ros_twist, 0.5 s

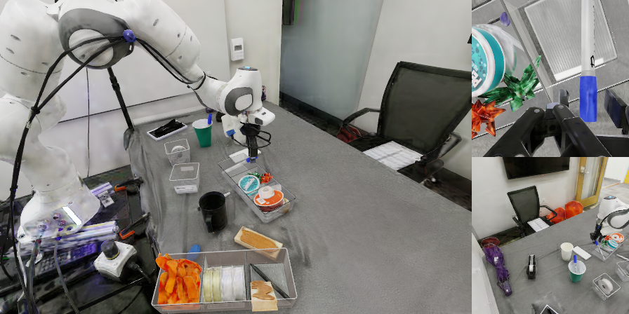R 634 -40 77, 0 0 -100, 36 93 0, 41. Camera 260 -731 621, 33 75 -57, 89 -44 -7

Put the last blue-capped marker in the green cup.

twist: {linear: {x: 0.000, y: -0.002, z: 0.000}, angular: {x: 0.00, y: 0.00, z: 0.00}}
gripper: {position: 0.040}
